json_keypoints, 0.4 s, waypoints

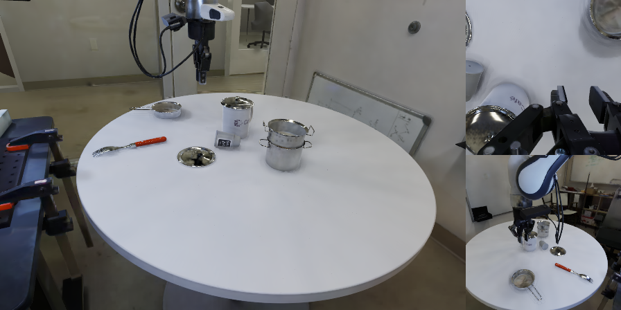R 603 208 142, -1 -1 -100, 10 99 -1, 31. Camera 311 -599 393, 39 76 -52, 90 -43 6
{"arm": {"points": [604.5, 209.4, 261.7, 600.5, 183.1, 141.9, 605.8, 233.7, 141.5]}}

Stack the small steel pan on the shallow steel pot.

{"arm": {"points": [521.0, 340.8, 208.0, 517.7, 315.4, 88.1, 523.4, 365.2, 87.9]}}
